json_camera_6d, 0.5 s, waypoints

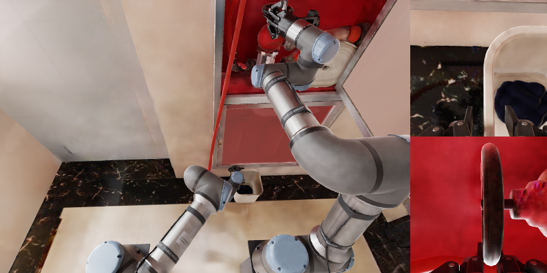R 240 -477 767, -39 -72 58, 3 62 79, 15. L 219 350 1485, 7 34 94, 100 -7 -5, 40. Camera 1570, -2 -62 -79
{"right": {"position": [0.240, -0.477, 0.767], "rotation": [0.920, -0.323, 0.223, 0.026, 0.618, 0.786], "gripper": 0.015}, "left": {"position": [0.219, 0.350, 1.485], "rotation": [-0.054, -0.937, 0.346, 0.996, -0.074, -0.045], "gripper": 0.040}}

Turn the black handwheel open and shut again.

{"right": {"position": [0.230, -0.497, 0.783], "rotation": [0.991, 0.085, -0.099, 0.026, 0.615, 0.788], "gripper": 0.000}, "left": {"position": [0.219, 0.350, 1.485], "rotation": [-0.053, -0.937, 0.346, 0.996, -0.074, -0.046], "gripper": 0.040}}
